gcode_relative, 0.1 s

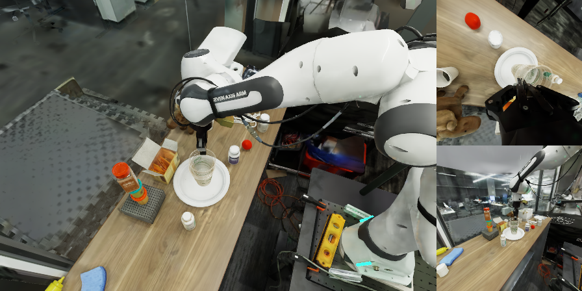R 619 -28 151, -10 19 -98, -38 90 22, 2. Camera 387 364 835, 23 -52 -82, -91 -41 0

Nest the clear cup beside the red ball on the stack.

G91 G1 X0.3 Y0.3 Z0.0 A0.0 B0.0 C0.0 S0.0
